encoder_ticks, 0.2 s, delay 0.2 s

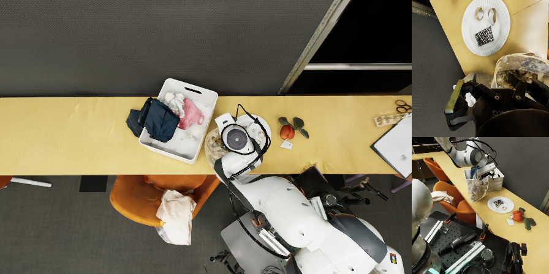R joints 42 39 -36 -110 15 159 -38, 702 54 171, 34 -19 -92, -59 72 -36, 88. Camera 455 310 1182, 26 -15 -95, -51 -86 -1
2526,2486,1635,791,2215,3863,1611,88

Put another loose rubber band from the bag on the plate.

2564,2508,1603,764,2202,3932,1614,88
